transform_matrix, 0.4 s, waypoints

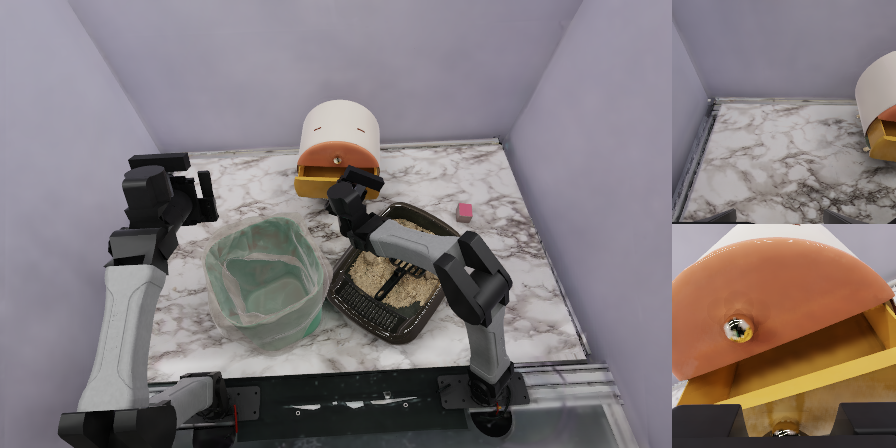R 480 10 128, 94 7 -34, -10 -88 -46, 17. L 352 308 293, 87 1 -49, 1 -100 0, 73. Camera -115 25 925, 54 -1 -84, -5 -100 -1
right matrix: 0.326 -0.102 0.940 0.480 -0.464 -0.884 0.065 0.010 0.824 -0.457 -0.335 0.128; gripper: 0.017
left matrix: 0.487 0.012 0.874 0.352 0.006 -1.000 0.011 0.308 0.874 0.000 -0.487 0.293; gripper: 0.073

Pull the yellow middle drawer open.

right matrix: 0.324 -0.108 0.940 0.439 -0.474 -0.878 0.062 0.013 0.819 -0.466 -0.336 0.131; gripper: 0.008
left matrix: 0.488 0.012 0.873 0.352 0.005 -1.000 0.011 0.308 0.873 -0.001 -0.488 0.293
